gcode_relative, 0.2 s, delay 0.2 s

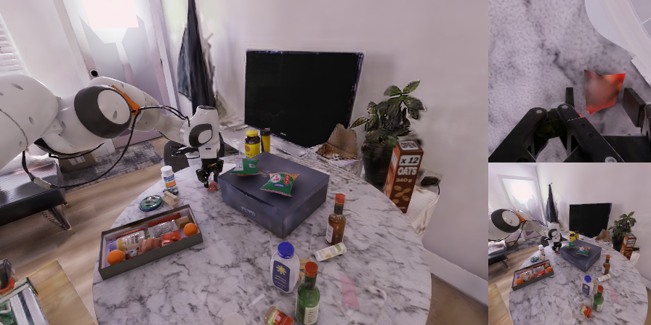R 717 286 17, -2 9 -100, 100 0 -2, 54. Camera 150 -427 588, 66 59 -47, 64 -76 -6

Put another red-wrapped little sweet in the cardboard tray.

G91 G1 X0.4 Y0.0 Z-0.2 A0.1 B0.0 C-0.2 S53.7
